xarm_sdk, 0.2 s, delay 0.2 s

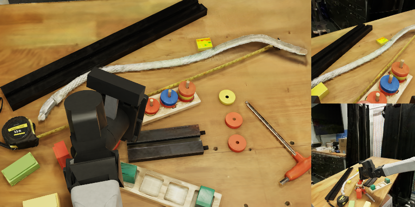R 572 85 65, 89 -28 -35, -31 -95 -4, 32. Camera 150 -1 777, 52 5 -85, 9 -100 0
arm.set_servo_cartesian([572.0, 85.4, 64.8, -172.9, -69.3, -24.8])
arm.set_gripper_position(370)

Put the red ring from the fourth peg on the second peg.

arm.set_servo_cartesian([571.7, 89.2, 64.0, -172.9, -69.3, -24.3])
arm.set_gripper_position(252)
